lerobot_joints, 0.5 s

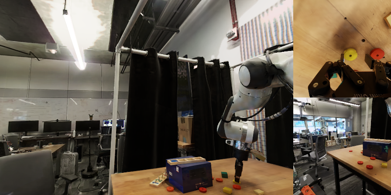R joints -13 20 -20 -119 30 139 -90, 523 -295 25, 17 13 -98, -57 82 1, 54. Camera -66 501 370, 90 -40 15, -40 -92 -3
{"j1.pos": -12.9, "j2.pos": 20.0, "j3.pos": -20.2, "j4.pos": -119.4, "j5.pos": 29.7, "j6.pos": 139.5, "j7.pos": -89.8, "grip.pos": 65}

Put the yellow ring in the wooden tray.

{"j1.pos": -13.1, "j2.pos": 21.8, "j3.pos": -20.0, "j4.pos": -118.0, "j5.pos": 29.9, "j6.pos": 139.8, "j7.pos": -89.9, "grip.pos": 54}
